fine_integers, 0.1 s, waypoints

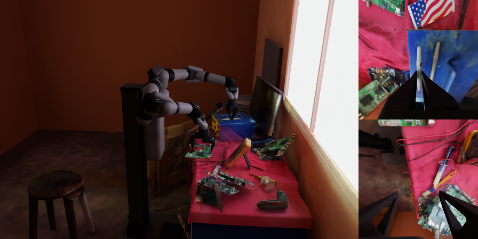R 330 -181 125, -3 0 -100, 100 -1 -3, 89. L 492 251 167, -1 0 -100, -31 95 0, 10. Base. Camera 420 -1749 876, -13 93 -34, 99 14 0
32954,-18103,12464,-22128,-21997,362,8869,49183,25124,16690,4901,-30972,7,974,0,0,0

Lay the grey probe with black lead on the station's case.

32951,-18098,12461,-22146,-21935,412,8869,49068,25943,15090,4471,-31066,2,362,0,0,2
